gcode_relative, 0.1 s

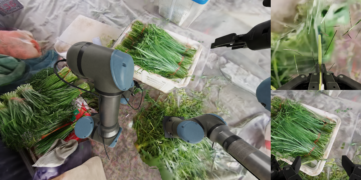R 378 -357 630, 50 2 -86, 0 -100 -2, 87. L 305 74 29, 0 0 -100, -72 -69 0, 8. Camera 77 2 942, 28 3 -96, 4 -100 -2

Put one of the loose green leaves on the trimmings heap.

T2 G91 G1 X0.2 Y-0.1 Z3.1 A0.0 B0.0 C0.0 S7.2
